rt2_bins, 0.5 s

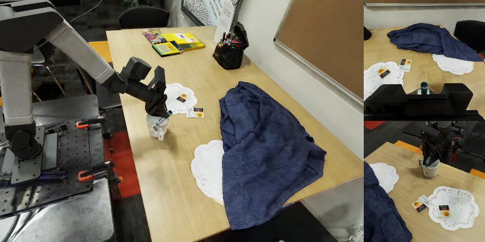R 449 48 106, 81 -22 -55, -26 -97 1, 33. Camera 264 -476 650, 31 62 -72, 93 -37 9

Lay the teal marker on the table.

0 128 128 127 128 128 127 139
